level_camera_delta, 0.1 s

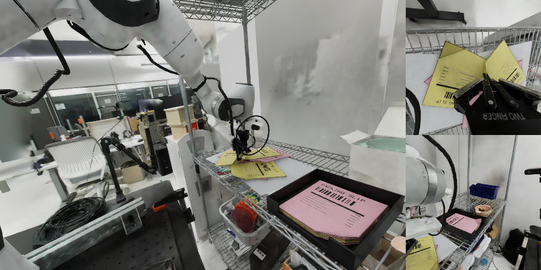R 132 297 645, -9 97 24, -34 -26 90, 2. Camera 342, -4 23 97, 99 16 0

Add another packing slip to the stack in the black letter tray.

R501458505500504500498
